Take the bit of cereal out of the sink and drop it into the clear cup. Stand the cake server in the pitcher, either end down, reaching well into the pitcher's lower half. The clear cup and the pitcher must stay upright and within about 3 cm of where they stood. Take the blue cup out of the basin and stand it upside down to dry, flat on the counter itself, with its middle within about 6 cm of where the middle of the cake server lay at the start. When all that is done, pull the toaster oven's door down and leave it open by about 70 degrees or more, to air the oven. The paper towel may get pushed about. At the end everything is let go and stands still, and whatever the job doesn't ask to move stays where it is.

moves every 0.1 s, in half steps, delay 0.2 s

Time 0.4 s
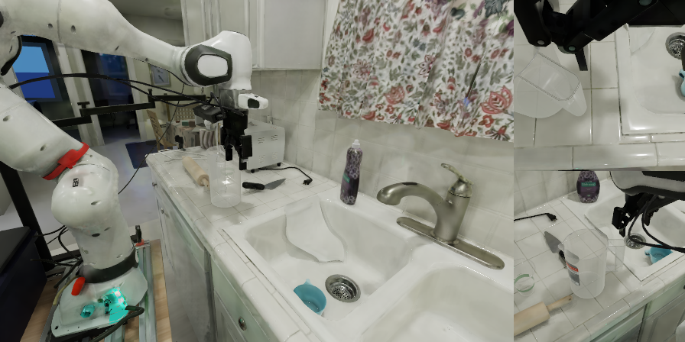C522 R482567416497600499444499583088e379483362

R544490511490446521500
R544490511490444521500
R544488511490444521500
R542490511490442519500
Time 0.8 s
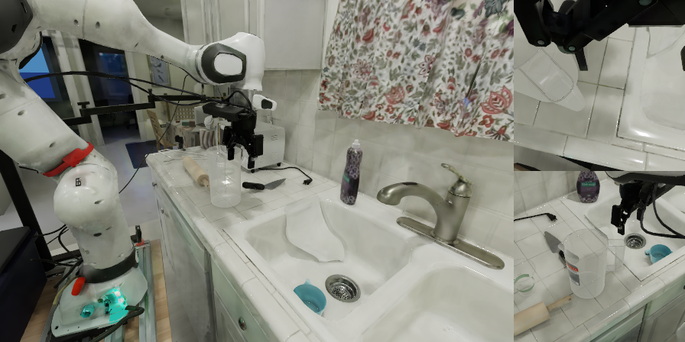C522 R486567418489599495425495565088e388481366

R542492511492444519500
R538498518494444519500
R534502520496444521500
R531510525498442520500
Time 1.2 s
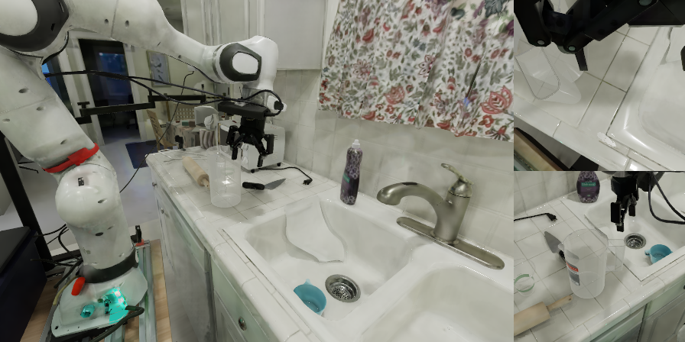C522 R490568421483598489410489542088e398480371

R527514527500442518500
R525518529500444518500
R523518530502444518500
R524518532502444518500
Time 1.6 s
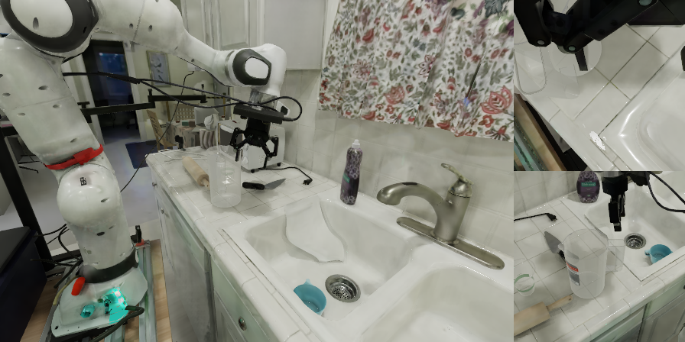C522 R492572426479596485403481515088e406480376

R526518531502444518500
R524518532502444518500
R524518534502442518500
R524518534502442518500
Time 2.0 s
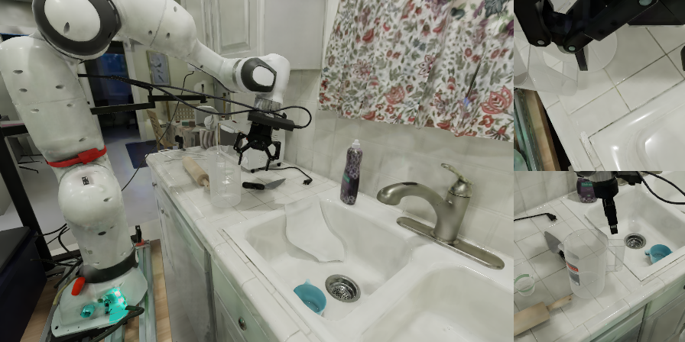C522 R494576431476595481404473488088e413481381

R526518533502442518500
R526518533502444518500
R526518535502444518500
R524518536502442518500
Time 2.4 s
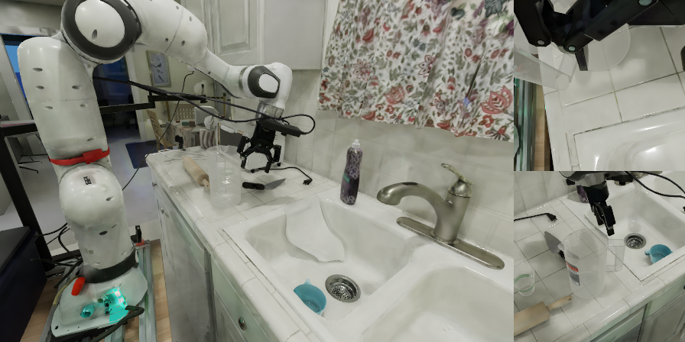C522 R495581436474594477414467461088e419483386

R524518538502442518500
R524518538502442518500
R524518538502444518500
R524520536502444518500
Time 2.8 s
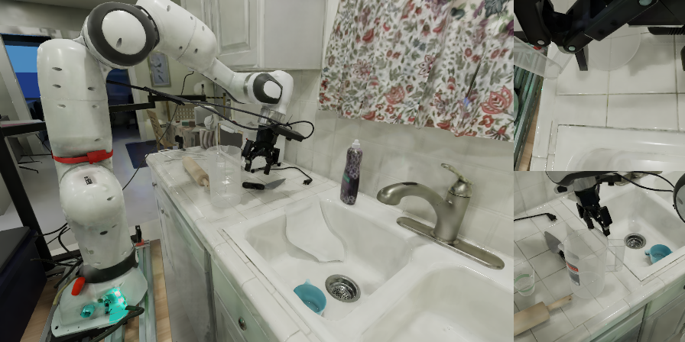C522 R497586442473592473431462438088e424485391

R524520536502444518500
R520516536504442516500
R516514538506442515500
R508508537509442511500
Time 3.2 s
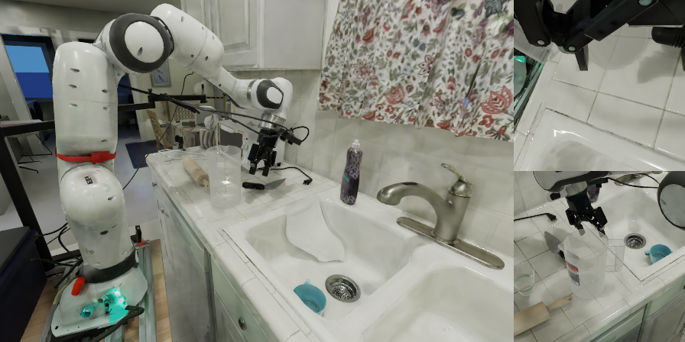C522 R498590446474591468451459423088e428488396

R504504538513444509500
R500502538517444506500
R496502537519444506500
R492504533521444506500
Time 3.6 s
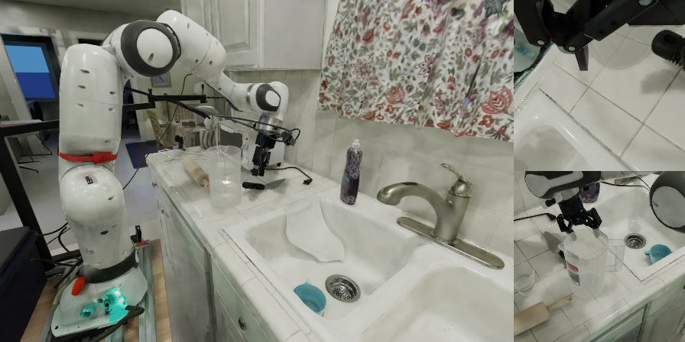C522 R498592453478592467480462410088e430490398

R485504530521444504500
R481502528521444504500
R479500527523444504500
R478498523521448504500
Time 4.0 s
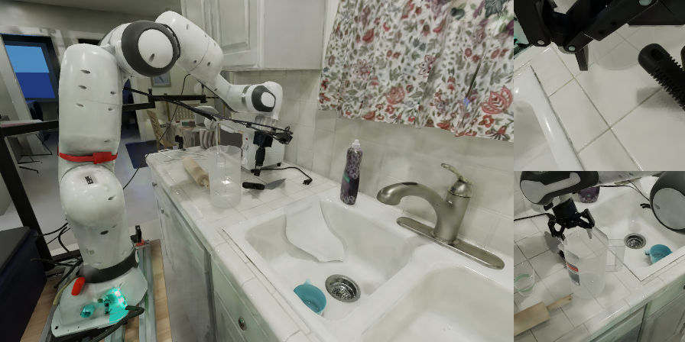C522 R496595459483594471507472404088e429489398

R480496518521454504500
R482496516517462504500
R485494510514474502500
R485496510513478505500
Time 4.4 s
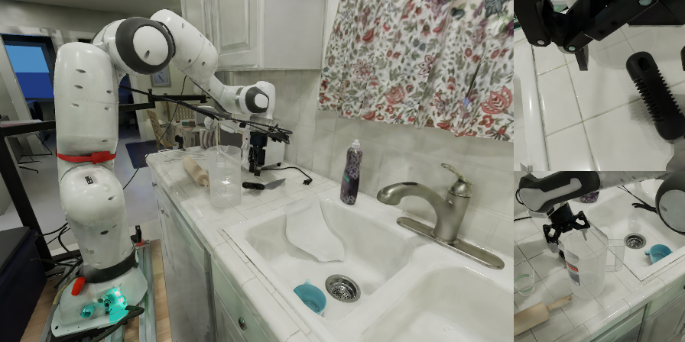C522 R494595463488596475530480407088e426488397

R483496512513476505500
R483496514515476504500
R485496510513482505500
R487494508513484505500
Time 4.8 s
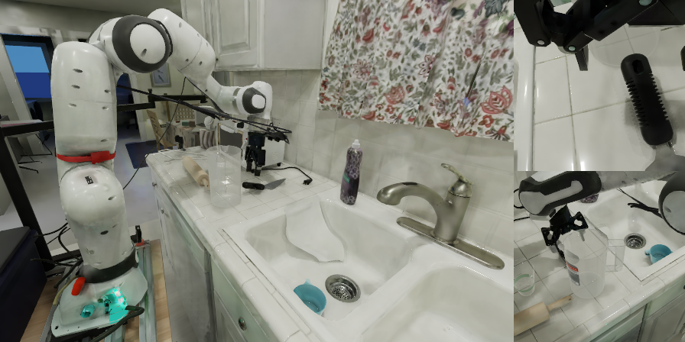C522 R493596465489597477541484410088e425487397

R487494508510484503500
R489492505510488503500
R490492503508494503500
R492492499506496503500
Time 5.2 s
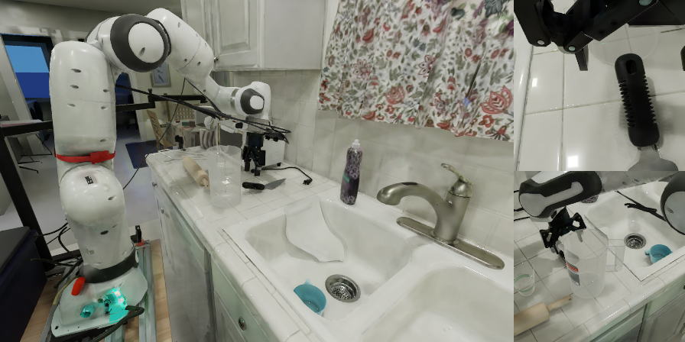C522 R492596467490597479547487413088e425487396

R494492499506498501500
R494492499506498501500
R494492499506498501500
R494492497
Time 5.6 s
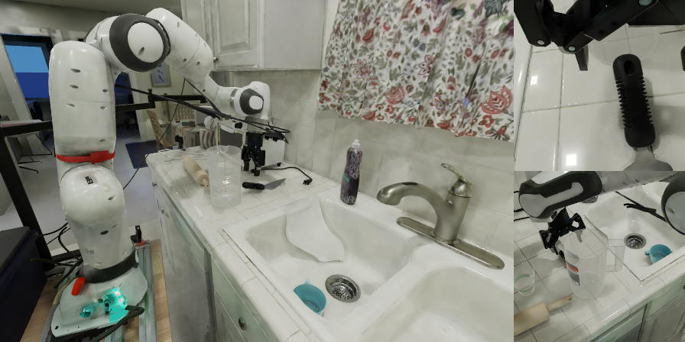C522 R492596467490597480548488413088e424487396

R496494498
R498496498
hold
hold
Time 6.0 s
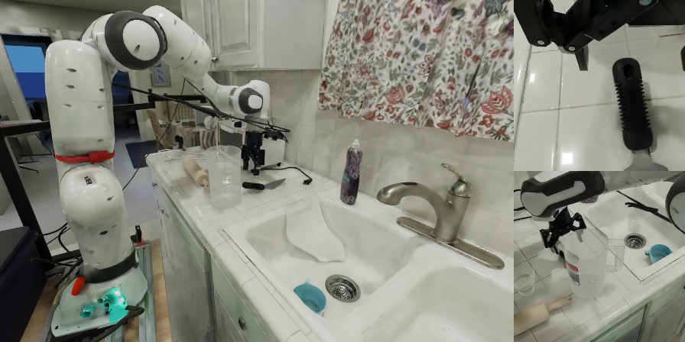C522 R491595467489598482549490413088e423486395

hold
hold
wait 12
R502512502500500500485
R502522502500500500485
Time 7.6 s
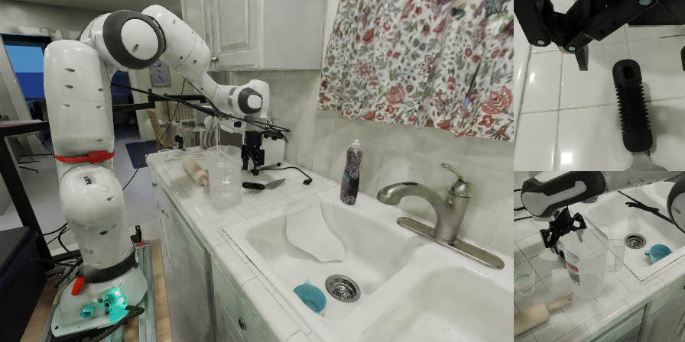C522 R491595466489598482549490413088e423486395

R502540502500498500478
R502554498498498500487
R497556494498498500483
R493552489498498500490
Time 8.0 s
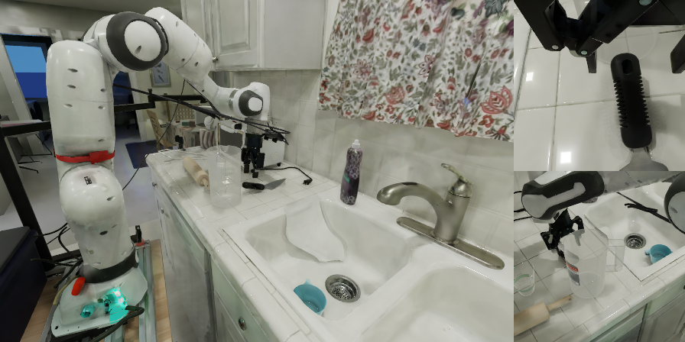C522 R491599467489598483549490413066e424487396

R492540487498498498493
R492528487
R495514489500498496460
R497506490500498496460
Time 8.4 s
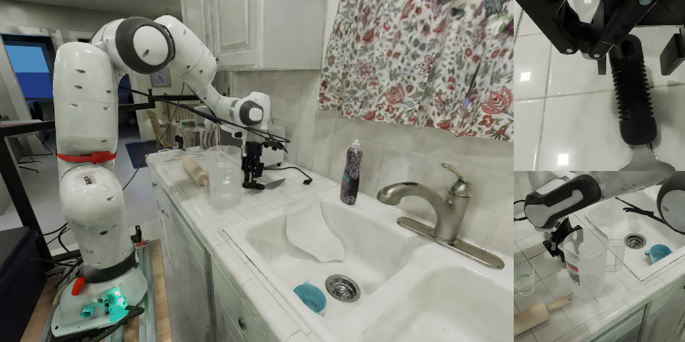C522 R490607467488598483549491414056e426488397

R499502490498498496460
R499500490498498496460
R499498490498498496465
R499498490498498496466
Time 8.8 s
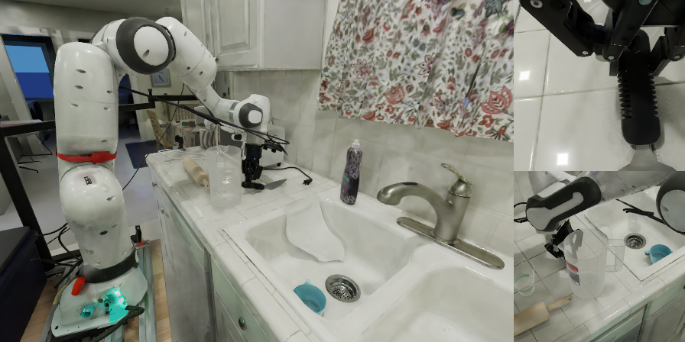C522 R490608467488598483549491414035e427488398

R499498490498498498466
R499498490
R499498492
R499498492
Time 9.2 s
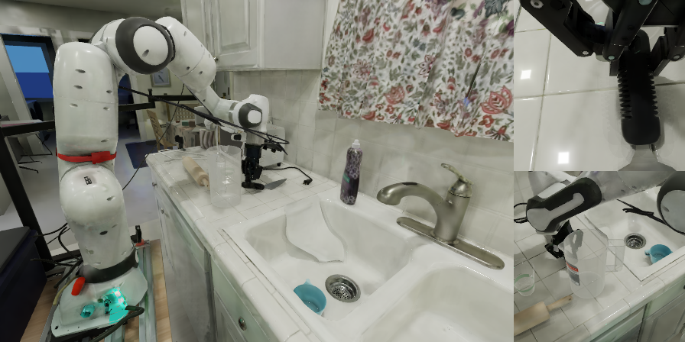C522 R490608466489598483550490414035e426488397

R500498496
R506488497
R510478501500502500490
R520466500504508500490
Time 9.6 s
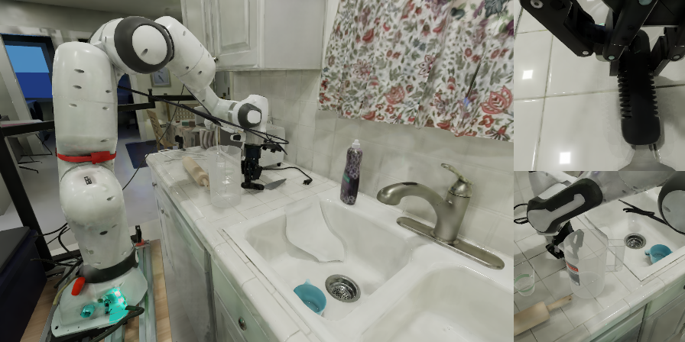C522 R490608466489598482550490414035e426487397

R528456501506514499490
R530444499512524503490
R528436499517534506490
R518420500524542513490
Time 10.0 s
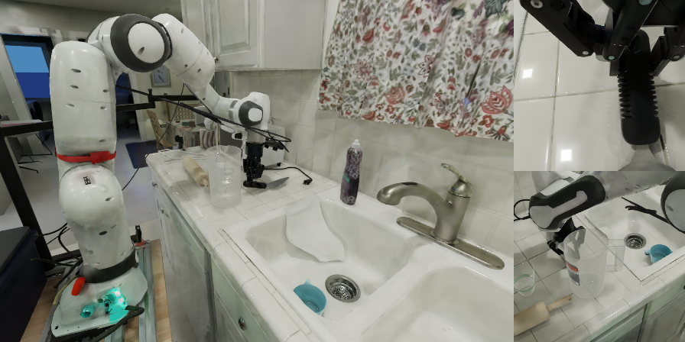C522 R493604464491598485547491412035e425486395

R510408499526546519490
R504394500527548525490
R500384502529548527490
R499380506529546529490
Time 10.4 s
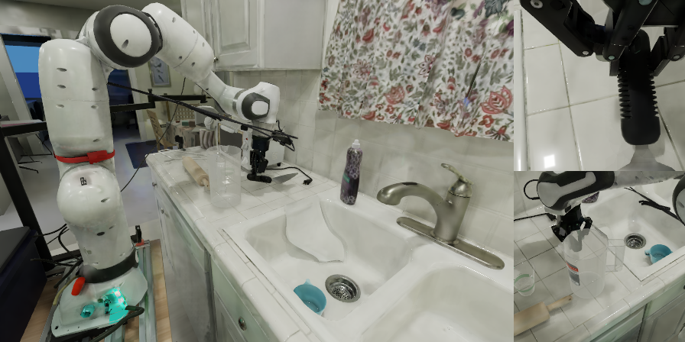C522 R496594461483599498528503404035e422484390

R497380508529546529490
R497380508529546529490
R499380510530546531490
R497378510530544531490
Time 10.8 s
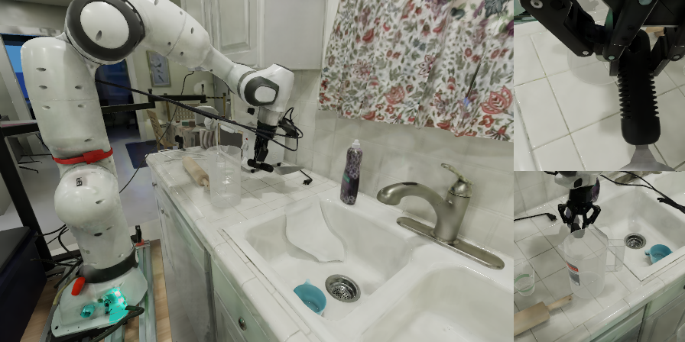C522 R497578459473595517505519402035e417482384

R495376511530542533490
R483372512528540535490
R473368513525536540490
R457364515521532546490
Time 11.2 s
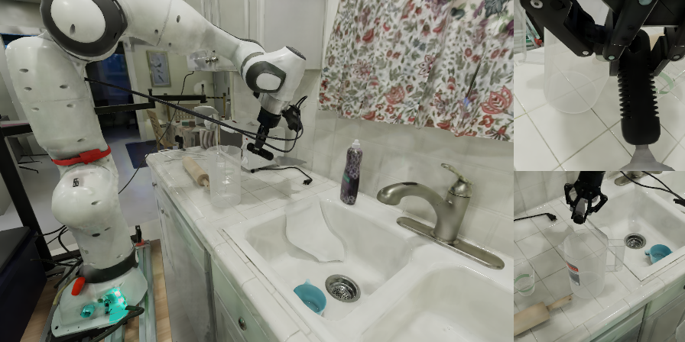C522 R496562458466587536480531407035e413481380

R447362516520528550490
R442360519518524552490
R439360517518522552490
R439358517518522554490
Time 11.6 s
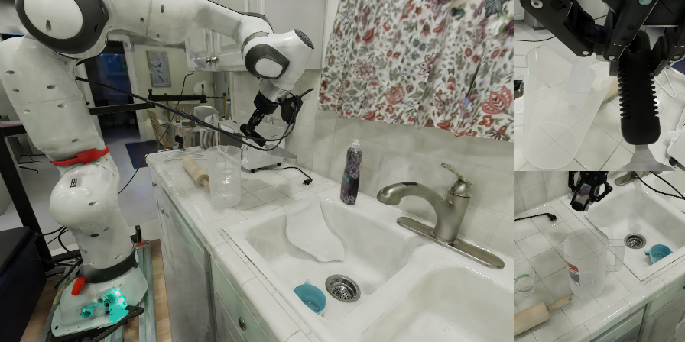C522 R487545458454574549460532414035e409480377

R439356515518522554490
R439356511518520554490
R439358509518520554490e471498493
R440372507518518554490e469498493
